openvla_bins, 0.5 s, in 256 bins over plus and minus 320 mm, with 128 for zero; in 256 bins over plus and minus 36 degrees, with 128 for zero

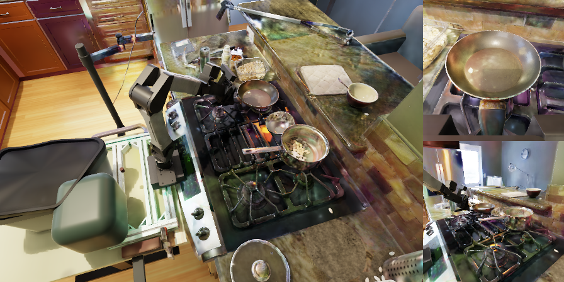R 88 -187 1073, 77 4 64, 42 72 -55, 28. Camera 865, 0 -58 -81

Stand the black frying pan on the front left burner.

101 133 120 128 130 126 0
